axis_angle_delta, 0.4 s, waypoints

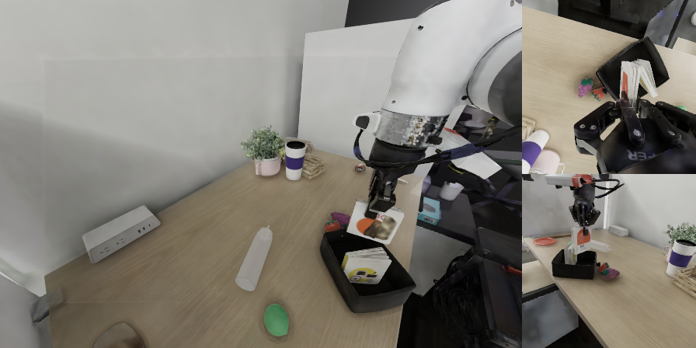R 489 144 179, 0 0 -100, -22 97 0, 14. Camera 490 520 468, 54 -65 -53, -78 -63 -3

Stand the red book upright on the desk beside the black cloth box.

position: -0.4 -4.8 -0.2; rotation: 0.00 0.07 -1.00 2.5; gripper: 0.0
